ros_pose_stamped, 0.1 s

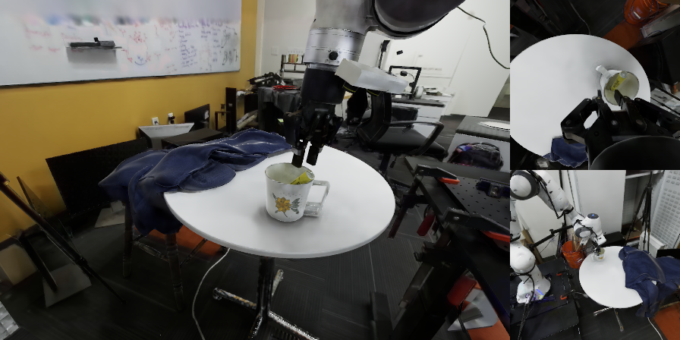R 490 107 106, 8 9 -99, 61 79 11, 36. Camera 460 521 282, 27 -85 -45, -94 -33 4
pose: {position: {x: 0.4901, y: 0.1075, z: 0.1062}, orientation: {x: 0.322, y: 0.945, z: 0.053, w: 0.022}}
gripper: {position: 0.0361}

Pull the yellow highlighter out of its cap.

pose: {position: {x: 0.4780, y: 0.1046, z: 0.1327}, orientation: {x: 0.145, y: 0.988, z: 0.047, w: 0.025}}
gripper: {position: 0.0357}
